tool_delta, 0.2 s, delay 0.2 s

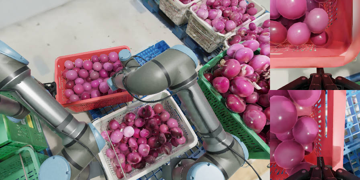R -13 1127 585, 14 99 2, 97 -14 22, 0. L -561 1119 418, 8 100 2, 22 0 -98, 0. Camera 1396, 1 92 40, 100 -1 0

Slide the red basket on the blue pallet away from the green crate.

R501510500500500500499 L505500500500500500499
